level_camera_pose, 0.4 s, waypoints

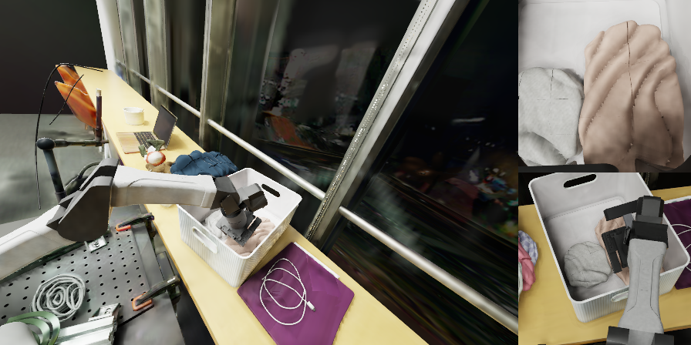R 22 513 422, 24 86 46, 84 5 -54, 64. Camera 566, 11 49 87, 98 -21 0
R506628355524586546584505446064

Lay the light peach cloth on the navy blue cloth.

R510635360529584545584501445066
